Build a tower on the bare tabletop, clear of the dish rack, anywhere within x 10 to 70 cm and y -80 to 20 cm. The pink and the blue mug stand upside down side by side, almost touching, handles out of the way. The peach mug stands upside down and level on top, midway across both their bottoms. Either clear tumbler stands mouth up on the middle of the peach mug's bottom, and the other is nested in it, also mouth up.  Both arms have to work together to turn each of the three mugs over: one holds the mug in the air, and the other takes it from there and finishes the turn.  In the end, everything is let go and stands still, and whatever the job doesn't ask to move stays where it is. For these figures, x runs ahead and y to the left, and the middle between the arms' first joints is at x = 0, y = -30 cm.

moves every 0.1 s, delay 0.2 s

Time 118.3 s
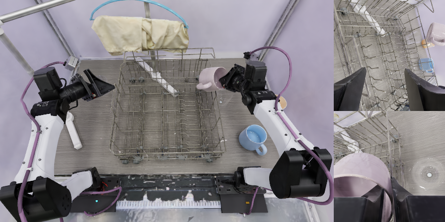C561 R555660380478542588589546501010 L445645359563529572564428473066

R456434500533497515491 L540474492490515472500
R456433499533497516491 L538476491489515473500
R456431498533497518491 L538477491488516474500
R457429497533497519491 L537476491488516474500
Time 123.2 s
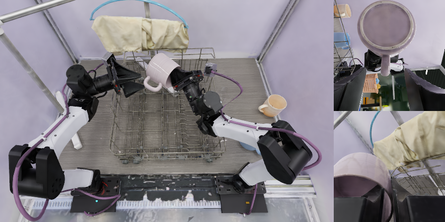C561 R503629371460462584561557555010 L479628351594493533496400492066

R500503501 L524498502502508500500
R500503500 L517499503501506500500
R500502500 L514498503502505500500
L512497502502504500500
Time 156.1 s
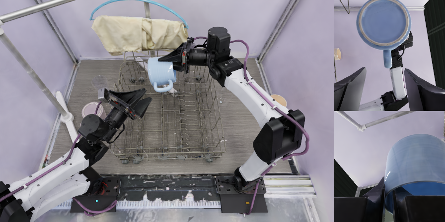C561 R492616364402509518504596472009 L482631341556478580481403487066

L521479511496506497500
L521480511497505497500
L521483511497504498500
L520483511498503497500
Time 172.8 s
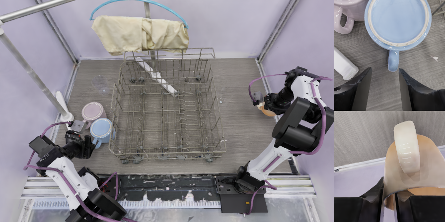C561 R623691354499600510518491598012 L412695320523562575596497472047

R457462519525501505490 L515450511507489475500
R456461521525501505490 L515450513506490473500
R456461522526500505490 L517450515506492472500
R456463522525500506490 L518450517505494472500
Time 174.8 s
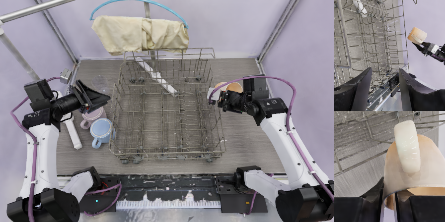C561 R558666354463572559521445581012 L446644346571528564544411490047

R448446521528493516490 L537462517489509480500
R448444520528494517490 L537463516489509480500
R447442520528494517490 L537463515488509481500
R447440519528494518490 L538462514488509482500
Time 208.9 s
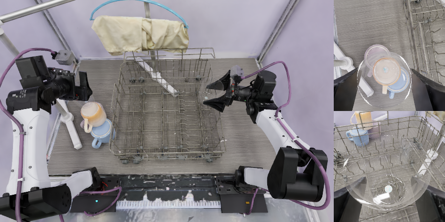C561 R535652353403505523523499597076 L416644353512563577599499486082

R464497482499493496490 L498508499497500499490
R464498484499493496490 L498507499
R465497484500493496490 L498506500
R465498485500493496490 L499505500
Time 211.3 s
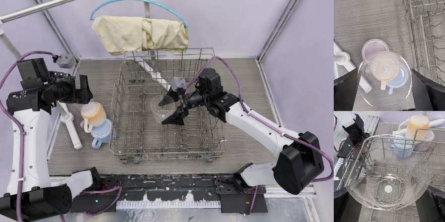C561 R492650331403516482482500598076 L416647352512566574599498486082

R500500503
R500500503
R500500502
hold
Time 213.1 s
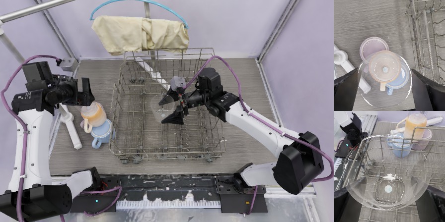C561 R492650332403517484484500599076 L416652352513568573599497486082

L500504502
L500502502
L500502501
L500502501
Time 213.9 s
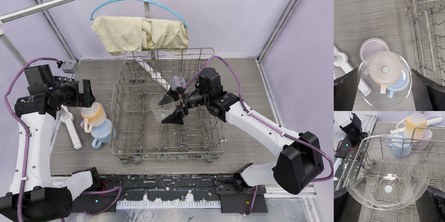C561 R492650332403517484484500599076 L416653352513565575599498486082

L500502500
L500502500
L500502499
L500502499
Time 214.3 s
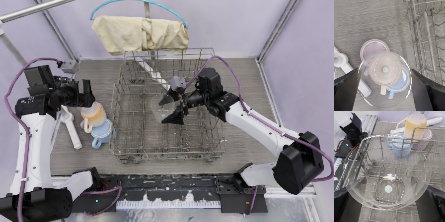C561 R492650332403517484484500599076 L416653352513565575599498485082

L500502499
L500502499499500500514
L500502499499500500507
L500502499499500500507
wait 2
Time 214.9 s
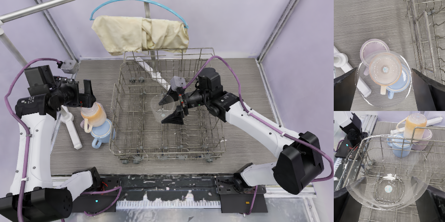C561 R492650332403517484484500599076 L416654352513565575599498485087

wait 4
L500493500501500500500
L500485500504500501500
L500476500507500502500
L499466500510500503500
L500457498513500503500
L501451497515500503500
L508455492515504502500
L516459489514507500500
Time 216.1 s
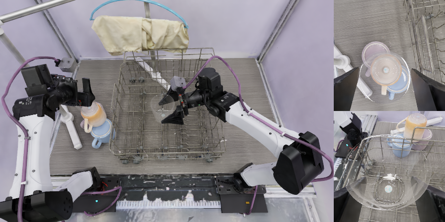C561 R492650332403517484484500599076 L416648352512560579599500485088

L527466488513513498500
L535469488512518497500
L543474488511522497500
L548479488511524497500
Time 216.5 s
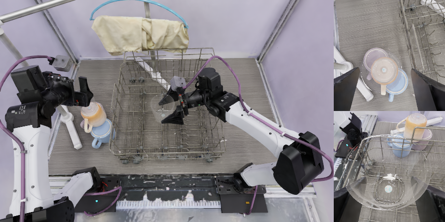C561 R492650332403517484484500599076 L420640349517551584598501479088

L551483487510525496500
L551487486510525496500
L551492486508525496500
L551495486508525495500
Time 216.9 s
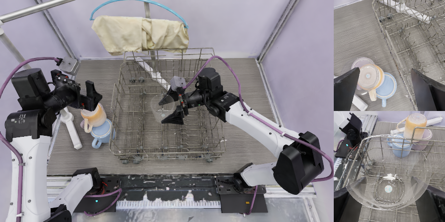C561 R492650332403517484484500599076 L432636346535544583592501461088

L537495491506519496500
L536495489506518496500
L538493487507519496500
L535495488506517496500
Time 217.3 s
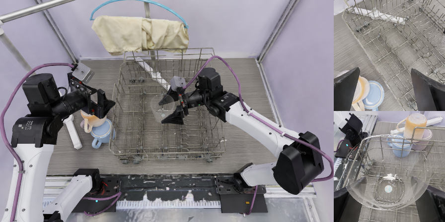C561 R492650332403517484484500599076 L445636341553539575582500443088

L538495485506518495500
L538494485506518495500
L534495487505516495500
L537494486505518494500
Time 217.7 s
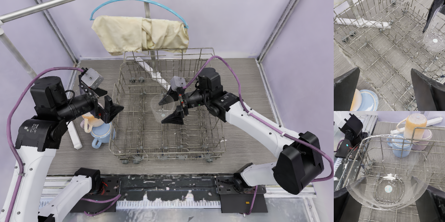C561 R492650332403517484484500599076 L455636338566535567571501430088

L538493487505518494500
L530494490505514494500
L532493490505514494500
L528494494504512494500
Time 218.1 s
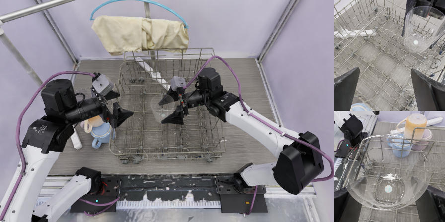C561 R492650332403517484484500599076 L467636333579530553555502417088

L529494494504512495500
L524495495503510495500
L520496498503508496500
L517497499502507496500
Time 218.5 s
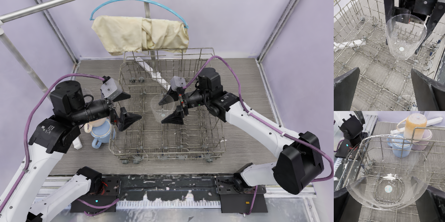C561 R492650332403517484484500599076 L473636331585526547548503412088

L518496498502507496500
L517498498502506497500
L516498497502506497500
L515498497502505497500
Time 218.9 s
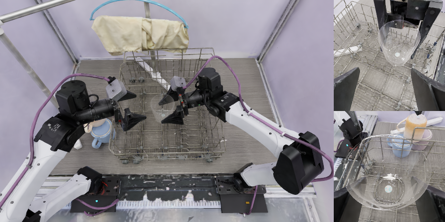C561 R492650332403517484484500599076 L478636331588523542542505409088

L514498499501505497500
L512499499501504497500
L509499500500503498500
L507499499500502498500
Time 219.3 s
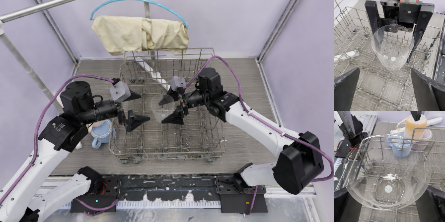C561 R492650332403517484484500599076 L481635330590521539539506408088

L506498499
L505498499
L505499499
L504500499
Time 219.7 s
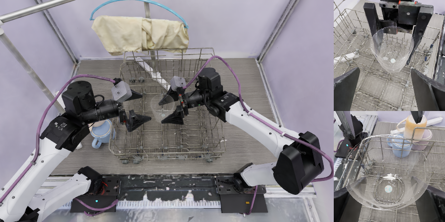C561 R492650332403517484484500599076 L482635330590520538538507408088

L503500499
hold
hold
hold
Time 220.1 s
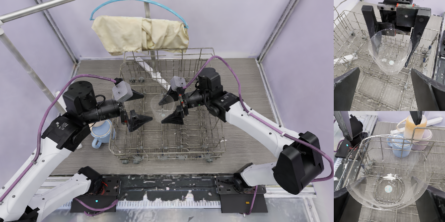C561 R492650332403517484484500599076 L483635330591519537537506407088

hold
L507501502499502501500
L514501504497504502500
L521500506496506502500
L523494507497506501500
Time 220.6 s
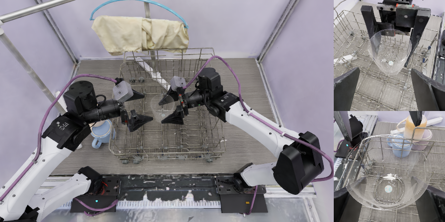C561 R492650332403517484484500599076 L484636330591520536536505407088

L521485505500506500500
L520479503502506499500
L513479502503504498500
L512482501502504498500
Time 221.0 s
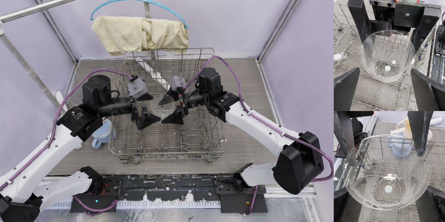C561 R492650332403517484484500599076 L491641332592527529531499405088

L510485501502504499500
L512484501502504498500
L511483501502504498500
L509484500503503498500
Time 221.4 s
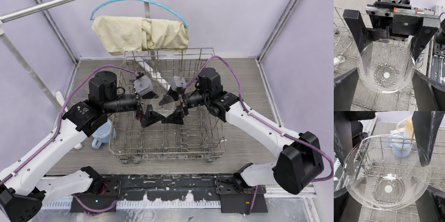C561 R492650332403517484484500599076 L494640333592528526528498404088

L509482500503503498500
L510482501503503498500
L509482502503503498500
L505484502503502498500
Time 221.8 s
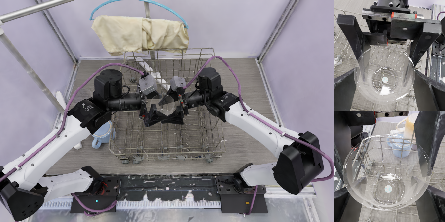C561 R492650332403517484484500599076 L498641333593529523525497403088

L504486500503502498500
L503487500503501498500
L502487500503501498500
L502487500503501498500
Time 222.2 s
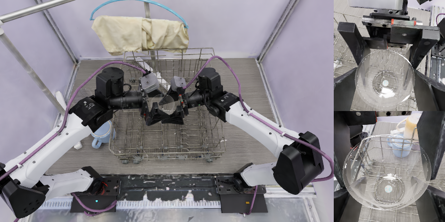C561 R492650332403517484484500599076 L498640334593528522524497403088

L502488500502501498500
L501490500
L500493500
L500497499
hold
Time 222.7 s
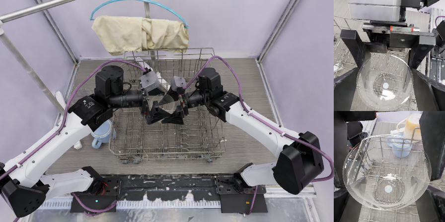C561 R492650332403517484484499599076 L499637334594527522523498403088

hold
hold
L499500500500500500460
L499500500500500500460
L499500500500500500460
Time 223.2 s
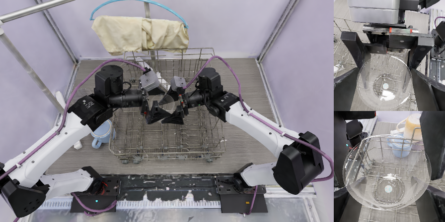C561 R492650332403517484484499599076 L499637334594526522523498403082

L499500500500500500460
L499500500500500500460
hold
hold
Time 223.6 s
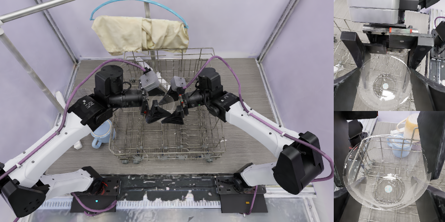C561 R492650332403517484484499599076 L499637334594526522523498403082

hold
hold
R500500500500499499514
R500500500500499499514
R500500500500500499513
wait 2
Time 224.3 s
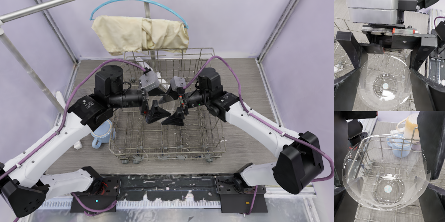C561 R492650332403517484484500599087 L499637334594526521523498403082

hold
hold
R505500502500502500500
R511500504501503500500
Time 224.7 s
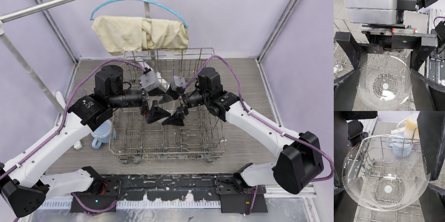C561 R492650332403517484483500599088 L499637333594526521522498403082

R520499507501506501500 L491497499502498499490
R527498508502509501500 L483493497503496498490
R536498508503512502500 L471489495505492497490
R539500506502513502500 L461488494506489496490
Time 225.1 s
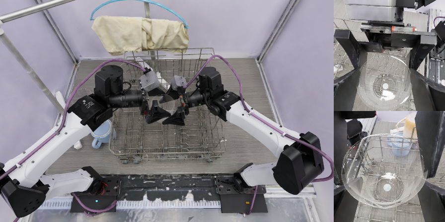C561 R494649333403517486486499599088 L499636333594526522523499403082

R541504505502514501500 L455491498504485498490
R541505506502514501500 L454495504501482499490
R540507505502514501500 L454500512498479501490
R540510503501515501500 L454506516496477502490
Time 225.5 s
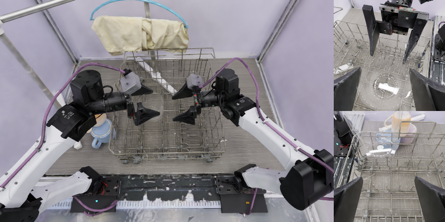C561 R505647335401516499498495600088 L488628331593518532531506405082

R527511501500510501500 L454508519494476502490
R515509500499506500500 L453506520495476501490
R505507500 L453503520495476501490
R503508500 L453500520496476500490
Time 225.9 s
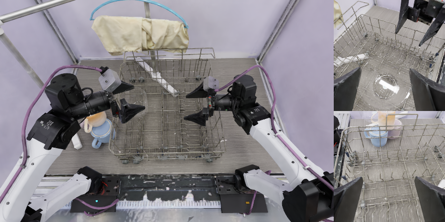C561 R516647337402514513512491599088 L473625335584517552552506415082

R503508500 L453496519497476500490
R503508500 L453491518499476500490
R503507500 L452486517500476500490
R502505500 L452485517501476499490
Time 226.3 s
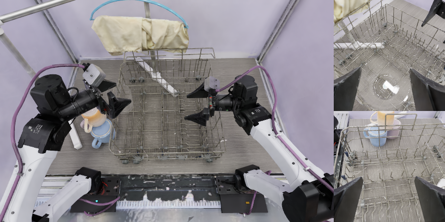C561 R516648337402514513512492599088 L461626340571520567568504427082

R502501501 L451486517500476499490
R501499501 L451488517500477499490
R501498502 L451489517500477499490
R501498501 L451491518500477499490
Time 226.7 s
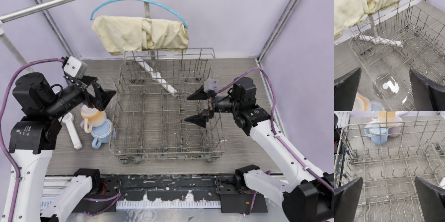C561 R516650336402515513512494599088 L447622344555519582583504444082

L454496518499478499490
L457498517499480499490
L466498514500483499490
L470499513500486499490
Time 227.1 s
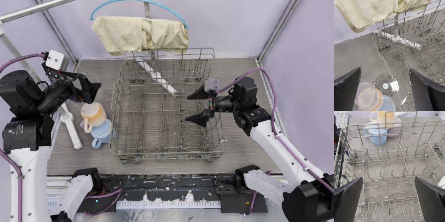C561 R516649337402515514513493599088 L433620349537519591592504462082

L475499511500488499490
L475500512500489499490
L480499511501491500490
L482499509501492500490
